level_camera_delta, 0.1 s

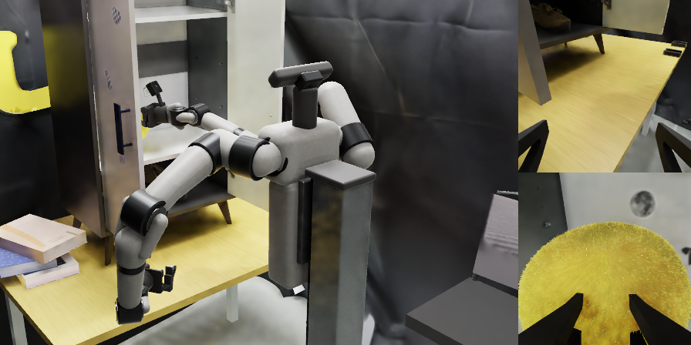R -411 514 1969, -91 12 39, 39 0 92, 31. L -278 821 1494, 28 8 96, 96 2 -29, 89. Base. Camera 968, 0 34 94, 100 0 0

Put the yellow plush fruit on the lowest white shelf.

R500500500500500500539 L500500500500500500501 B500500500
